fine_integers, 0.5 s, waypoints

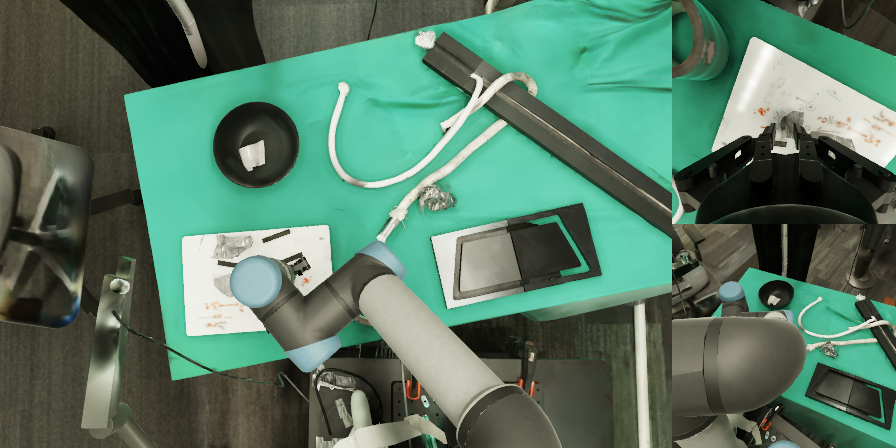R 268 404 18, 2 -5 -100, -53 84 -5, 26. Camera 260 294 1218, 10 1 -99, 4 -100 -1
26805,40409,1750,-8697,30134,-844,2631

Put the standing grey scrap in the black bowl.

26773,40325,1550,-8720,30179,-879,21
